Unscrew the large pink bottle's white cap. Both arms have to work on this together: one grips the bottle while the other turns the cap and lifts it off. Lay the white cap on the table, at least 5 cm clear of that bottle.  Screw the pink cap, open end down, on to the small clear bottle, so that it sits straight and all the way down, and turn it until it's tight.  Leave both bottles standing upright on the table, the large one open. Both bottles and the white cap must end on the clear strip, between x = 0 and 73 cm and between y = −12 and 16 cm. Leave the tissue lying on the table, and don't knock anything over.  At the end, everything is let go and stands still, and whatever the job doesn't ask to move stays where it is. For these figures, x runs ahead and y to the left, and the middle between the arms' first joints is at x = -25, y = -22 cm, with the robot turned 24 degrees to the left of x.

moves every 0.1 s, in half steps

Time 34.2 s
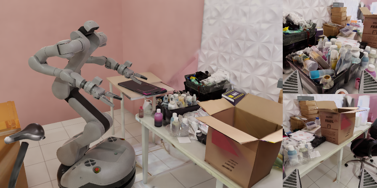C520 R461660641587539471469499405119e316607710 L505659756586536465462500407119e350609802

R510510511499496498500 L506504483510514498500
R519520523501494496500 L512508468521528499500
R531528538500490494500 L522508449531542497489e585572603
R537532544499486492500 L526508437535552496489e621586622
R541534547497484492494 L528506430537556495488
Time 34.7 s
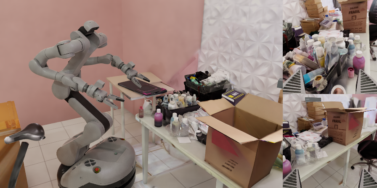C520 R467666648591535477476500403118e317612708 L507663746573546449436518425106e367621819

R542532546497486492494 L531504433538556494494
R542532546499486492494 L534504435538556493489
R542532544499486492500 L535508438540554492493
R542534544499486492500 L536508442540554492490
R541534547499486492500 L536508442540554494493
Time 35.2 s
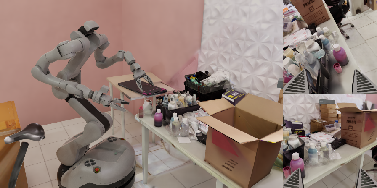C520 R476675659595530488487501401110e322621703 L512667730545564438411537473089e415628838

R541532547497486492495 L538506446540554494489
R542532546497486491495 L543504448540552492493
R542532546498486490494 L548500451539550490490
R542532546499486492500 L553494453538550488494
R542532544499486492500 L560486455536550487491e665396440
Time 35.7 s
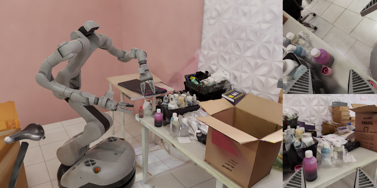C520 R485684670597523499498501400101e329631699 L514675716518583447411537528073e463611834

R541532543499486492500 L565482451534550488495e650412420
R539532537497488492495 L566480448536552487491e638430399
R538530535498490494495 L567476439536554487494e632414384
R538528529498492494500 L562474431532552488492e622388373
R539528524499492496500 L563474432532552488500e603368362
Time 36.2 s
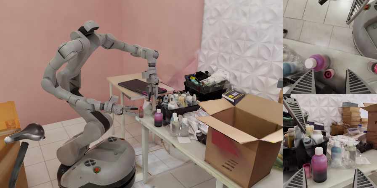C520 R494693678598519507507500400096e337640696 L520680706501595470434523571060e491593810

R538526518499494496496 L561474435532552488493e581364349
R536526512 L560470431529550487500
R535524509 L552472432524544489495
R532520505 L533486439523540494500
R525514504 L523492453519530495500e491436371
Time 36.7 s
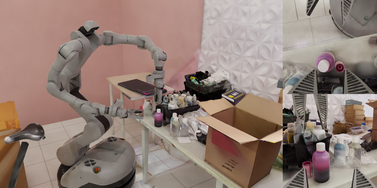C520 R501700680598518508509500400092e346645694 L529681695498600496467504594053e502570776

R518510504 L518488462513524495500
R511504502 L512488474505514496500
R505498502 L502494489e494488479
R503498503 L500500500e497490492
R501498504 L503496497
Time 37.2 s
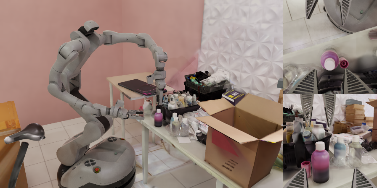C520 R503701680598518508509500400092e348646694 L531680691500600500474500597053e500565764

R501498504
R501498504
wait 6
L501512502500514500495
L500524500500530500495
L499538503502544499493
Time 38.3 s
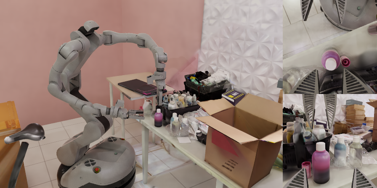C520 R503701680598517509509499400092e348646694 L532682690500600499488501599047e500566763

L496546501503552501500e489506459
L496550501501540502500e488504455
L501540496498524501500
L501534496500510500500
L498538501
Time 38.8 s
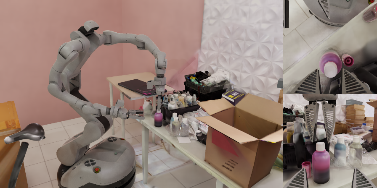C520 R503701680598517509509499400092e348646694 L532692690500600500512500599044e498569755

L496532501
L497526503e494496483
L499516503500500500494e495490487
L504496494499500498494
L503496497499500498488
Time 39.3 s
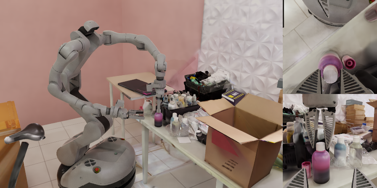C520 R503701680598517509509499400092e348646694 L531697690499600500512500599036e497569753

L500500500500500500488
L501500502500500500488
L501500502500500500488
L500500500500500500494
L500500500500500500494
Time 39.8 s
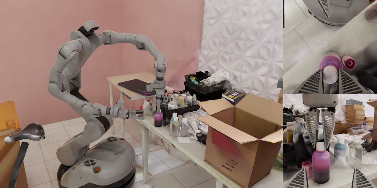C520 R503701680598517509509499400092e348646694 L531696690499600500512500599030e497569752

L500500500500500500494
L500500500500500500504
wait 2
R518514502 L500492500
R536528504 L499482498
R555538504 L497484467500516500500
R567544503 L494494436500530500500
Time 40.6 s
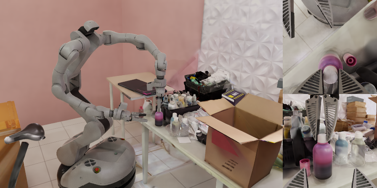C520 R510707681598518509509500400092e356649693 L532694687500600500519500598030e496569750

R572532504 L489508451500524500500
R569518502 L485516478500510500500
R567510503 L494512496e490500484
R565508504 L499508498e490498484
R561504503 L504498492
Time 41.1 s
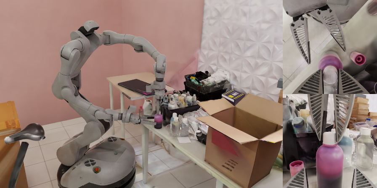C520 R526713683598518509509500400092e372653692 L530696683500600500526500597030e491572741

R556504501 L499500496
R543502501
R532500501
R517500500
R506500500
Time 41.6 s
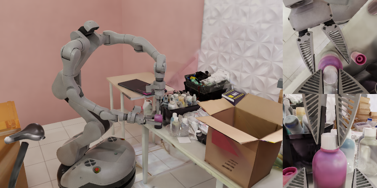C520 R534713683598517508509500400092e380654692 L530696683500600500526500597030e491572741

hold
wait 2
R500500500500500500494
R500500500500500500494
R500500500500500500488
R500500500500500500488
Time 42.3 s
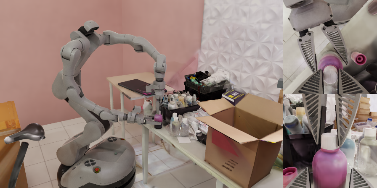C520 R534713683598517508509500400077e380654691 L530696683500600500526500597030e491572741

R500500500500500500488
R500500500500500500488
R500500500500500500488
R500500500500500500488
R500500500500500500488
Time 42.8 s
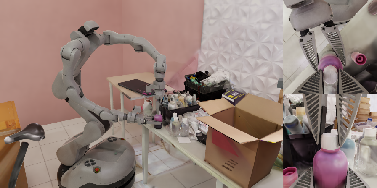C520 R534713683598517508509499400064e380654691 L530696683500600500526500597030e491572741

R500500500500500500488
R500500500500500500494
R500500500500500500494
R500500500500500500494 L500500500500484500500
R500500500500500500504 L500500500500468500500
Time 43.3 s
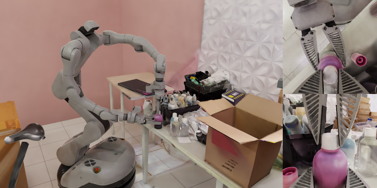C520 R534714683598517508509499400064e380654691 L530697683500600500519500598030e492571742

L502500499498452501500
L503498501500444500500
L503498501500440500500
L503498501500442500500
L503498501500442500500
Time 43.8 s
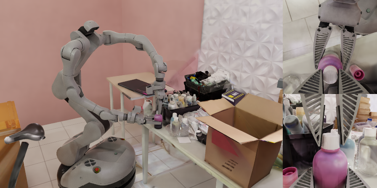C520 R534714683598517508509499400064e380654692 L530697683500600500471500596030e494569747

L501498502500442500500e497484499
L500498500499442498500e495484493
L502496499501446497500
L502496499502452499500
L502498499500454500500
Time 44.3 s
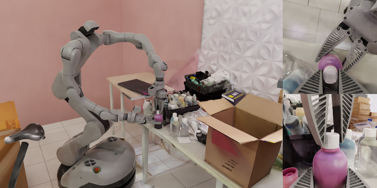C520 R534713683598517509509499400064e380654692 L530696683500600500430500571030e494567746

L499498498500458500500
L500498500500460500500
L499498498500460500500
L500498500500460500500
L499498498500460500500
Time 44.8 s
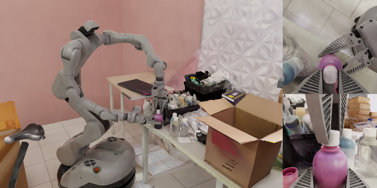C520 R534713683598517509509499400064e380654692 L530695683500600500409500542030e493568745

L500496500500460500500
L500496500502466499500
L500496500502470499500
L499492498500480500500
L499490498500490500500
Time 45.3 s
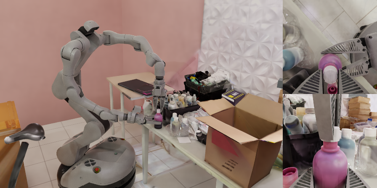C520 R534713683598517509509499400064e380654692 L530693683500600500402500519030e492569743

L499486498
L499484498
L499484498
L499484498
L499484498
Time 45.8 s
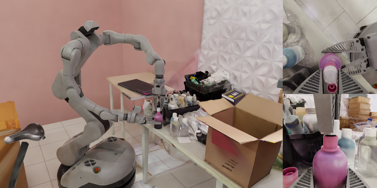C520 R534713683598517509509499400064e380654692 L530690683501600501402500518030e492567743

L501486496
L501488496
L501492497
L499494498
L499496498
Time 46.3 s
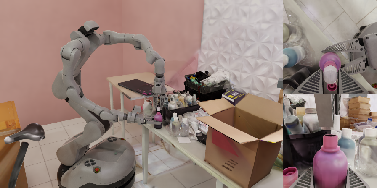C520 R534713683598517509509499400064e380654692 L530689683500600501402500518030e492566743

L499498496
L501498496
L501498497
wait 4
R500500500500500500514 L495498517
R500500500500500500512 L491496533
R493498498500500500521 L486514567500504500500
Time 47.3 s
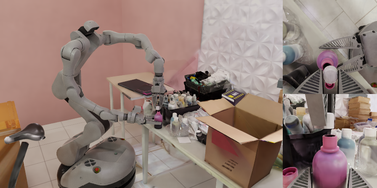C520 R534713683598517509509499400078e379654692 L528689686500600500402500519030e495565749

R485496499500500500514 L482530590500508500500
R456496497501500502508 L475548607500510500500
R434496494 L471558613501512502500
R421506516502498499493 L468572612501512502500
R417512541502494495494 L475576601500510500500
